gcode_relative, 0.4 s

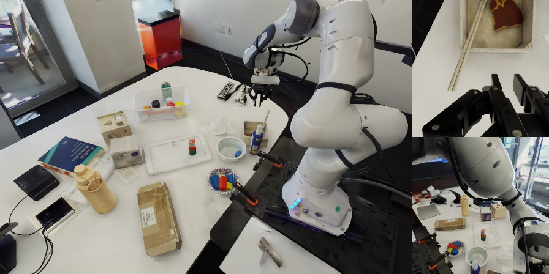R 402 -440 154, -14 22 -97, 86 51 -1, 23. Camera 34 516 904, 42 -55 -72, -80 -61 0

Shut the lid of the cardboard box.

G91 G1 X0.9 Y-1.9 Z22.5 A-0.1 B-0.1 C0.0 S83.1
